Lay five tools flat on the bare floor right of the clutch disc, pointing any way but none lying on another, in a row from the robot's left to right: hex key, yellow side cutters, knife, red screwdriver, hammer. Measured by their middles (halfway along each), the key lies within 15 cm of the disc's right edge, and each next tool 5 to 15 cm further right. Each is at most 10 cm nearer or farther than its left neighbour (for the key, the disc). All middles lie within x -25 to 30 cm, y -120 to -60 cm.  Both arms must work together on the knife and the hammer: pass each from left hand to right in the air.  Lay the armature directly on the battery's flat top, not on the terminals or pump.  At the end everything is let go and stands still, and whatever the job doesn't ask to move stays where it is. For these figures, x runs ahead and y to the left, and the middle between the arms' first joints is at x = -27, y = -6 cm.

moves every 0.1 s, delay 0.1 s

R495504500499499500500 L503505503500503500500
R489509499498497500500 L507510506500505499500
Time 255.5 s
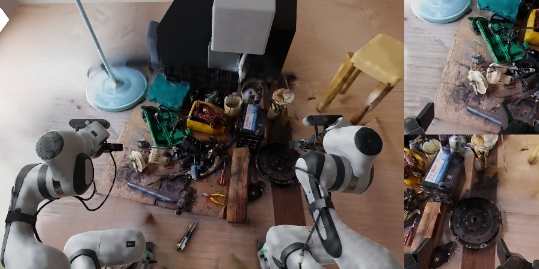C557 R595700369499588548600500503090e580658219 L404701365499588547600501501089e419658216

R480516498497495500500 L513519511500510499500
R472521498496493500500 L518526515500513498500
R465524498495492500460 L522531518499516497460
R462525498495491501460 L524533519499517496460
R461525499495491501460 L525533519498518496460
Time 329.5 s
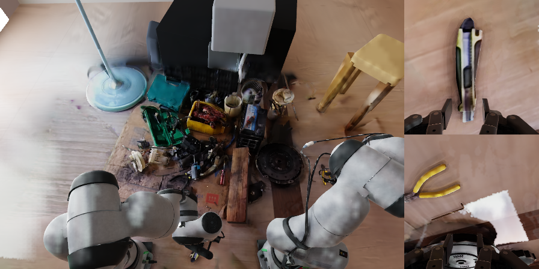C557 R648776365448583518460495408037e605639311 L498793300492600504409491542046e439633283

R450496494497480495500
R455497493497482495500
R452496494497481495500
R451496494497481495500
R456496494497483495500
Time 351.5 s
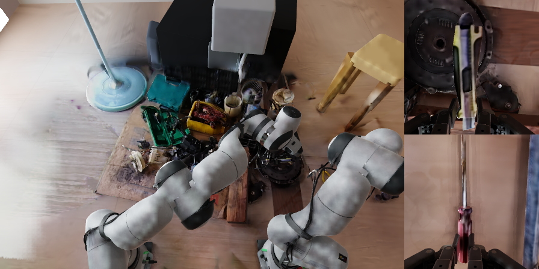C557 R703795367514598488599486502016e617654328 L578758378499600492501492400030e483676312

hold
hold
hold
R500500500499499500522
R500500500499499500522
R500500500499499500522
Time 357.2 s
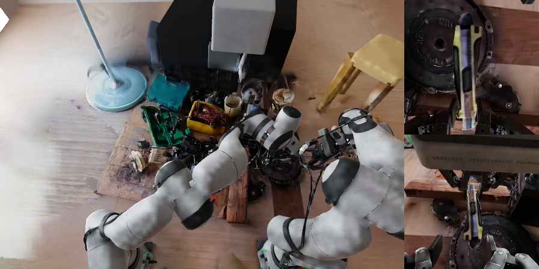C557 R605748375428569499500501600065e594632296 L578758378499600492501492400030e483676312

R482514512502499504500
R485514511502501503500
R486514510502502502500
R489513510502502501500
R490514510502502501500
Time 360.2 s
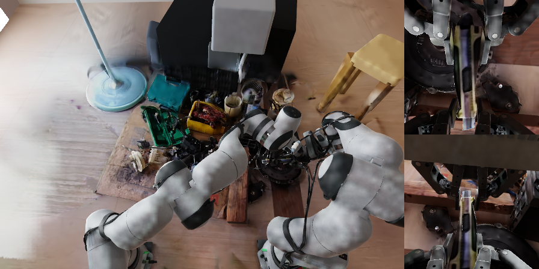C557 R594756378426567500499499600036e595633301 L578758378499600492501492400030e483676312

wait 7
L499500499499499500525
L499500499499499500525
L499501499499499500525
L499501499499499500515
R498500497
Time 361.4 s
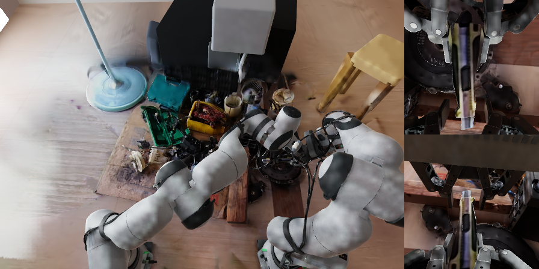C557 R595756379426567500499499600036e595633301 L578758378499600492502492400055e483677312

R498501497
R498501497
R499501498 L500499498
R499502498 L500499498
R499502498 L500499498
R499502498
R499501498
hold
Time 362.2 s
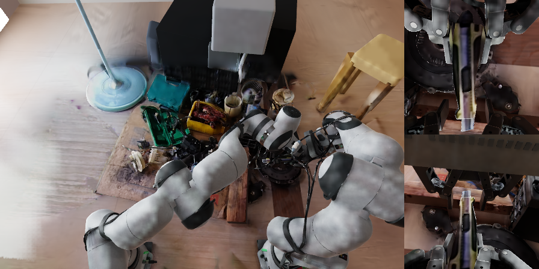C557 R595756378425566500499499600036e595633301 L578758378499600491502491400055e483676312

hold
R507501499 L497493500
R513500500 L494487500
R525501499500501499490 L488478500
R535502500500503500490 L482469500
R543504501500506500490 L474466499
R546507501500509501490 L467467499
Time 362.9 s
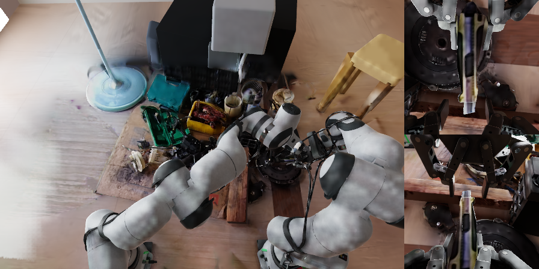C557 R601755378426568502503499600036e596633301 L576752378501600491503491400055e481672311

R546511501500511501490 L460471498
R545514502500513502490 L455476497501503502500
R543517503500516502490 L452482496502503502535
R543518506501519501490 L451486496503503502535
R543519508501521501490 L451490497504503501533
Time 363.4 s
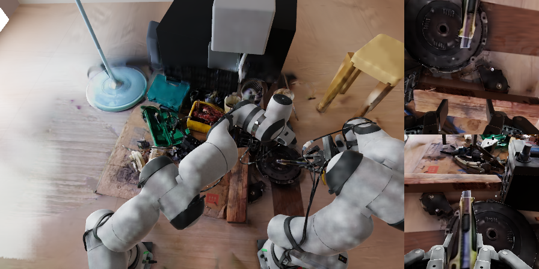C557 R614758376427568512517500599036e599634301 L566743377501599488505488401063e474662308

R542519508501523501490 L451492497504504501519
R541520507501524501490 L450494497504504501505
R541520505500525501490 L450494496504504501500
R541520504500525501490 L451494496504503501500
R541520503500525501490 L451493496504503500500
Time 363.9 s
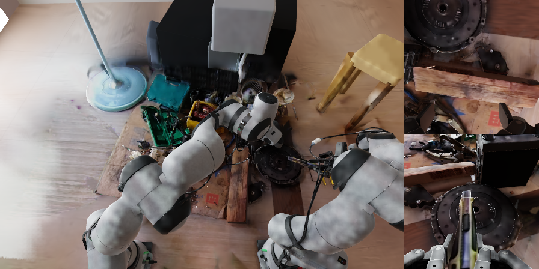C557 R629763376433567532542499591036e603635302 L551740376500599488505488401089e465650303

R542520503500525501490 L451493496503504500500
R542520502500525501490 L451493496503504500500
R543520502500525501490 L452493497503504500500
R543520501499525501490 L453493497504504500500
R544521500499525501490 L453493496504504500500
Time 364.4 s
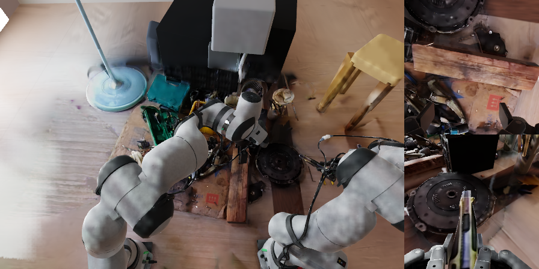C557 R642767377445567550566499575036e606636302 L536737375500599488506488401089e454642299

R544521500499525501490 L454493496504504500500
R544521499499525501490 L454493495503504499500
R544522499499525500490 L454493496503504499500
R545522498499525500490 L454493496503504499500
R545522497499525500490 L454493496504504499500
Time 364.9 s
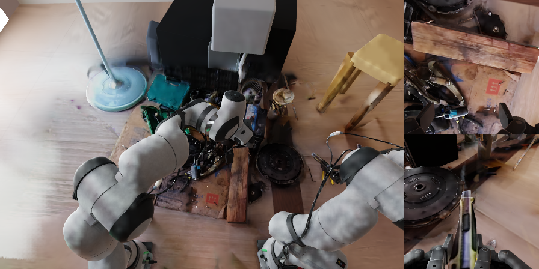C557 R658773377463567565586499550036e610638304 L520734373499599488506488401089e442636296

R545522496499525501490 L456493496504504499500
R545522495499525501490 L457494496503505499500
R545524495499524501490 L462495496503504499500
R545526495499524500490 L466496497503504499500
R543530496499522500490 L473497499503504499500
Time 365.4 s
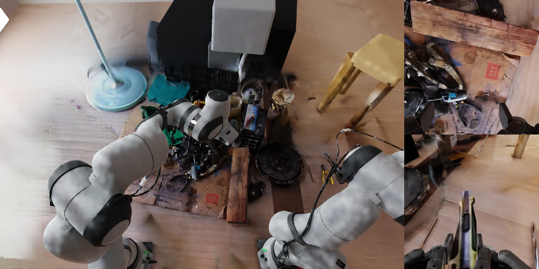C557 R670777376481566572597500526036e613640306 L508732372499599489506489401089e432632293

R540532497498519500490 L479498500503504499500
R532529498498513499490 L485500501503504499500
R527529499498509498490 L489501502503504499500
R522528500499507498490 L492501503504504500500
R520527500499506497490 L493501504504505500500
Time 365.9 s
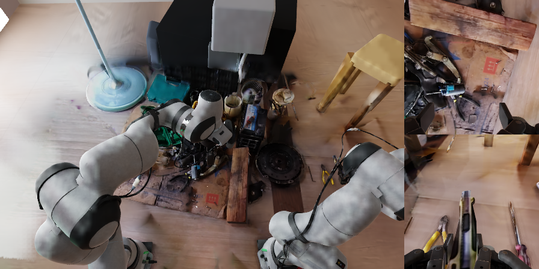C557 R678784375493566574600502507036e617643311 L503731370500599488506488401089e427631291

R517523499499505497490 L494501504504504500500
R515522499499503497490 L494501504503504499500
R514520499499502497490 L495500502503503499500
R513520499499502497490 L496499500502503499500
R513519499499502497490 L498499499
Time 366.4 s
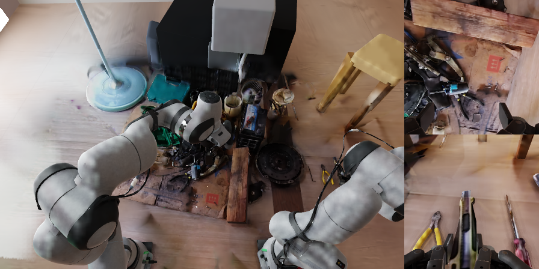C557 R680789375496566575600502504036e619646314 L502732372499600491503491400089e426631291

R512519499499502498490
R512519499
R511516500
R511514500500501497490 L502501501
R511512500500501497490 L501501501
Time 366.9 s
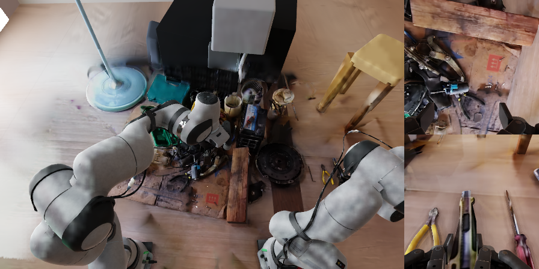C557 R681792375496567574600502503036e621648315 L501731371500600492501492400089e424631290

R511510500500501497490 L501501502
R511510500500501497490 L501501502
R510509500 L501501502
R508510499 L501501502
R506508499 L501501502
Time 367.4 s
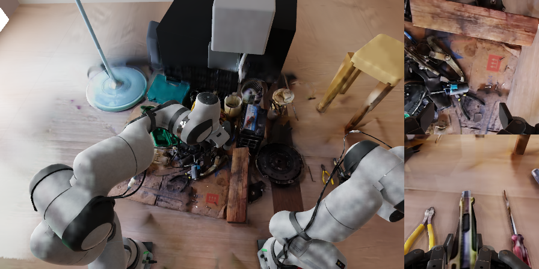C557 R682793376497567574600500503036e622649316 L501731371500600492501492400089e424631290

R503505499 L501501502
L501501502
R500498501 L501501502
R499497500
R499497500
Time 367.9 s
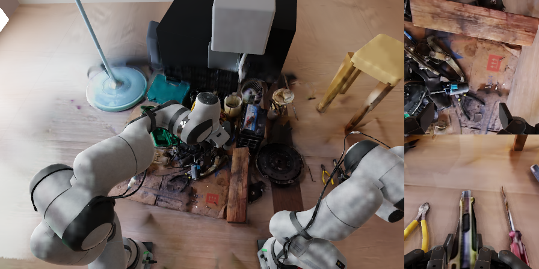C557 R683795375498567574600500503036e623650317 L501731371500600492501492400089e424631290

R499497499
R499497499
R499497499
R499497499
R499497499
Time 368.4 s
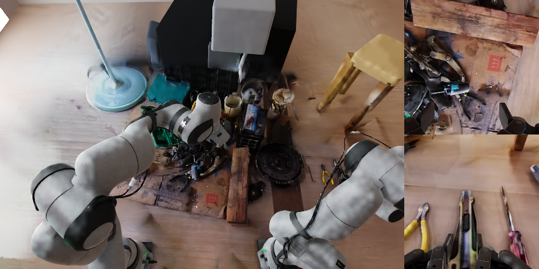C557 R684795376498567574600500503036e623650317 L502731372500600492502492400089e425631291

R499497499
R499497499
R499497499
R498498499
R498499499
R497500499
R498500499
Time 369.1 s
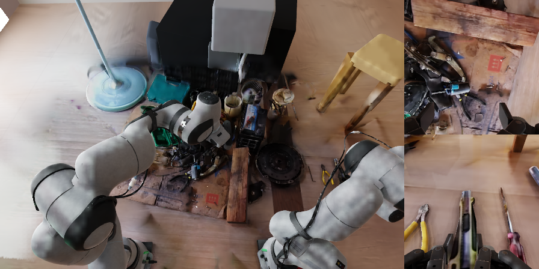C557 R684795376498567574600499503036e623650317 L502731372500600492502492400089e425631291

hold
hold
hold
hold
R500500500500500500516
R500500500500500501516
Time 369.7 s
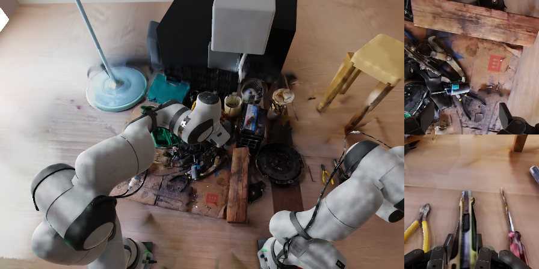C557 R683795375498567574600500503036e623650317 L502731372500600492502492400089e425631291

R500500500500500501516
R500500500500500501509
hold
hold
hold
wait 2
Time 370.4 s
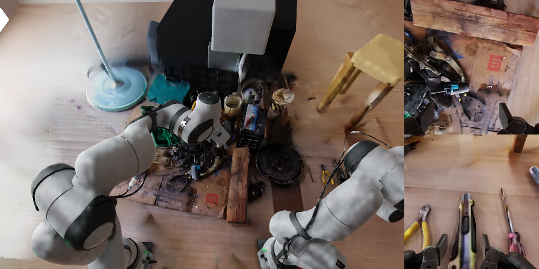C557 R683794375499567574600500502052e623650317 L501731372500600492502492400089e425631291

hold
hold
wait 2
R499495500
R499488500
R499475500
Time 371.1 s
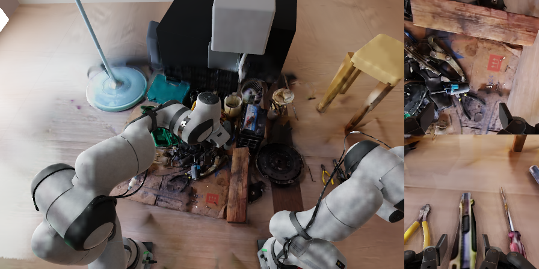C557 R683794375498567574600500502052e622649316 L501731372500600492502492400089e425631291

R500464500
R499455499500501499538
R497452497500501499538
R496452496500501498536
R494453495500500499522
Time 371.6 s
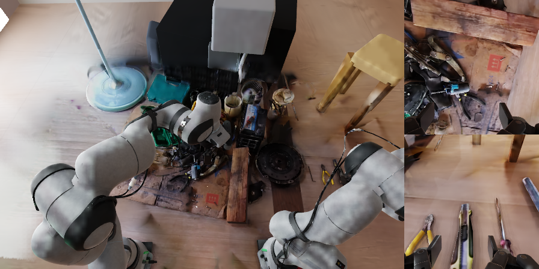C557 R685781375497567575600501503081e617643310 L502731372500600492502492400089e425631291

R494456494499500499509
R495458494
R496463494
R496467495
R496475496
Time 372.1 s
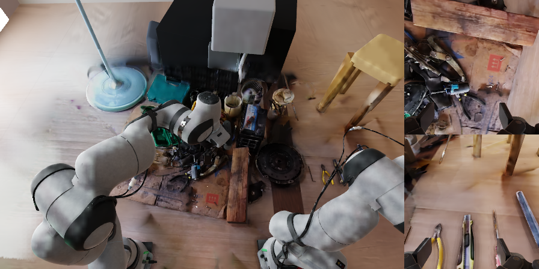C557 R684768372497567574600501503090e610637301 L502731372500600492502492400089e425631291

R496481498
R497489499
R498494501
R498498501
R499499502
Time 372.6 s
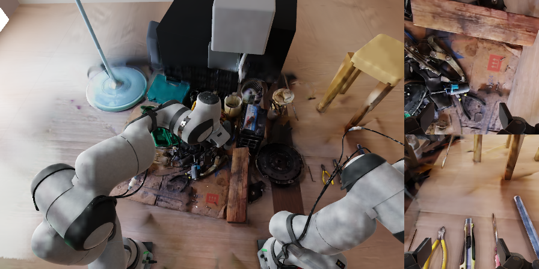C557 R684762371497566575600501503090e606635297 L502731372500600492502492400089e425631291

R500499502
R500498502
R500498502
R500497501
R500497500
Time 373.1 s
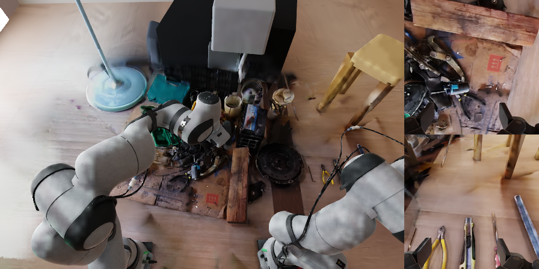C557 R683763372498567574600500503090e606635297 L502731372500600492502492400089e425631291

hold
hold
hold
hold
hold
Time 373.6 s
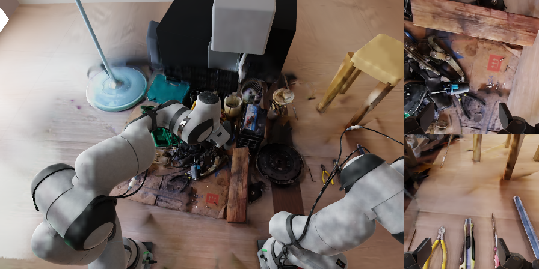C557 R683762372498567574600500502090e605634296 L502731372500600492502492400089e425631291

hold
hold
hold
hold
hold
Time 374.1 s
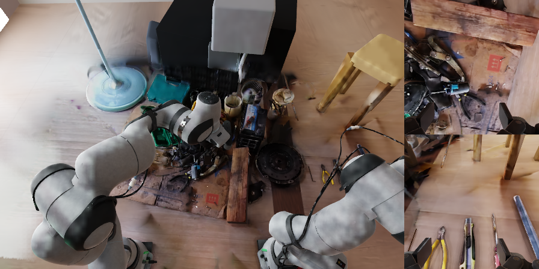C557 R683762371498567574600500502090e605634296 L502731372500600492502492400089e425631291

hold
hold
hold
hold
hold
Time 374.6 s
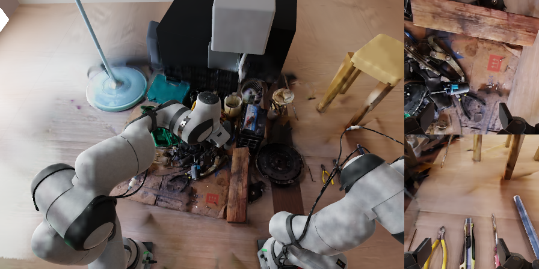C557 R683762371498567574600500503090e605634296 L502731372500600492502492400089e425631291

done
